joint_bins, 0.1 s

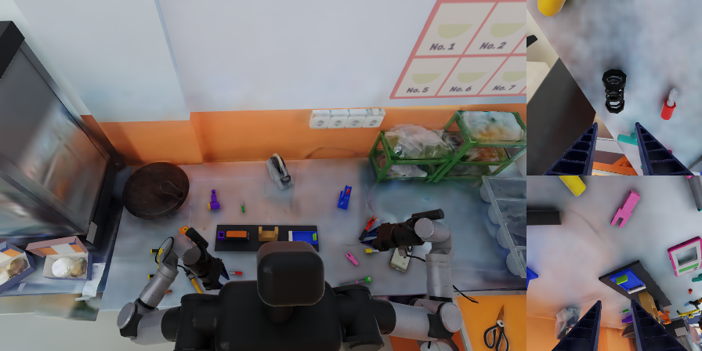R joints 3 -67 -28 -95 -103 93 32, 298 -389 155, 18 49 -85, -84 52 12, 32. L joints -7 51 -6 -129 84 102 -33, 171 179 61, -26 -40 -88, 96 -23 -17, 40. Camera -100 49 1320, 53 -3 -85, -5 -100 1

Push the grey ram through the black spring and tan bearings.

131 119 137 134 118 124 144 80 128 128 128 128 128 128 128 97
